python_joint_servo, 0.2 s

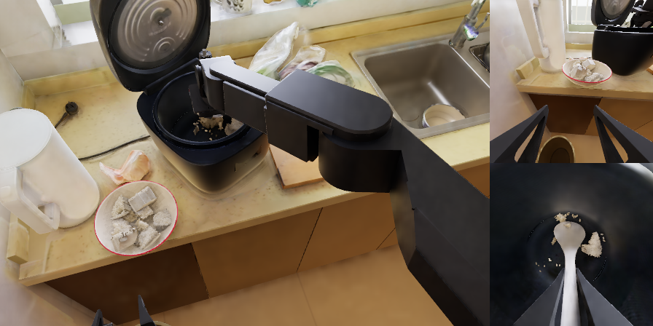R joints -79 -7 95 -26 -99 -32 59, 671 -10 152, 29 4 -96, 0 -100 -4, 16. L joints -28 1 10 119 4 -5 -15, 307 253 89, 97 7 -24, 7 -100 0, 71. Camera 113 71 773, 54 -15 -83, -27 -96 0
right.servo_j([-1.386, -0.117, 1.662, -0.452, -1.727, -0.560, 1.023])
right.gripper.move(0.016)
left.servo_j([-0.496, 0.011, 0.174, 2.076, 0.071, -0.087, -0.260])
left.gripper.move(0.071)

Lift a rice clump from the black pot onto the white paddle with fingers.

right.servo_j([-1.385, -0.116, 1.664, -0.449, -1.727, -0.558, 1.028])
right.gripper.move(0.000)
left.gripper.move(0.070)
